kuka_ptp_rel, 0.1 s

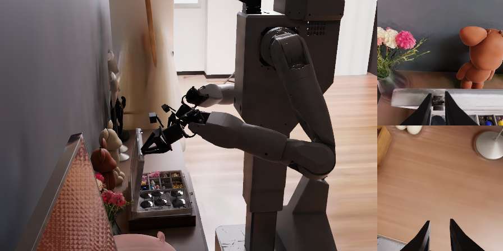R joints 6 -38 29 129 -68 -53 -51, 429 -129 159, 59 17 -79, 27 -96 -1, 22. L joints -13 42 3 -124 58 41 -30, 548 359 283, 87 4 -49, 4 -100 0, 14. Camera 541 1799 900, -10 -93 -34, -99 10 0

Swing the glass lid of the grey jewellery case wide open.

R: GRIP(21.9)
L: PTP_REL {A1 -0.44, A2 1.62, A3 -0.41, A4 -0.15, A5 1.43, A6 -1.32, A7 -0.78}
L: GRIP(11.4)
